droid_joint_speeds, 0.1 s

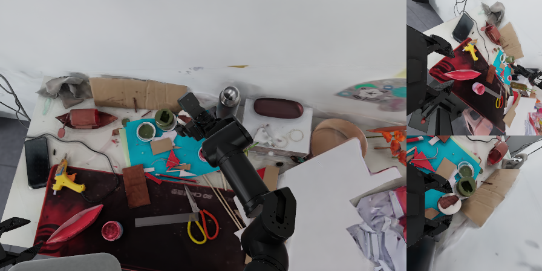R joints 122 -157 -108 -61 -46 38 16, 594 -61 25, 37 43 -82, 76 -65 0, 63. L joints 75 21 38 -144 5 20 -48, 149 312 119, 43 -43 -79, -70 -71 0, 71. Camera 226 -178 1207, 26 4 -96, 15 -99 0

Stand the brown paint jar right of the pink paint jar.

[-0.02, 0.01, 0.02, 0.02, 0.04, -0.03, 0.09, 0.46, 0.00, 0.00, 0.00, 0.00, 0.00, 0.00, 0.00, 0.23]
